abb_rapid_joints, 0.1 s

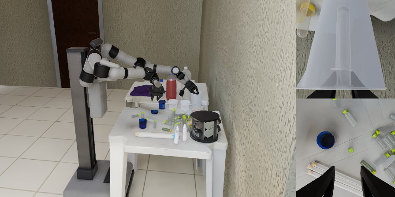R joints -69 61 -63 -110 18 11 -74, 405 -116 226, -15 39 -91, 93 36 0, 34. L joints -57 7 -20 -38 -126 -40 -24, 717 212 168, 68 15 -72, -22 98 1, 19. Camera 515 -1759 832, -9 94 -34, 100 9 0
T_ROB_R: MoveAbsJ [-68.7,60.9,-63.4,-109.9,17.6,10.9,-73.9], vmax, fine, tool0;
T_ROB_R: g_MoveTo 34.4;
T_ROB_L: MoveAbsJ [-56.9,7.2,-20.1,-38.4,-125.8,-40.0,-24.2], vmax, fine, tool0;
T_ROB_L: g_MoveTo 18.9;

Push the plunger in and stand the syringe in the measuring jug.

T_ROB_R: g_MoveTo 37.5;
T_ROB_L: MoveAbsJ [-57.4,8.7,-23.9,-39.0,-121.4,-38.0,-25.2], vmax, fine, tool0;
T_ROB_L: g_MoveTo 12.4;
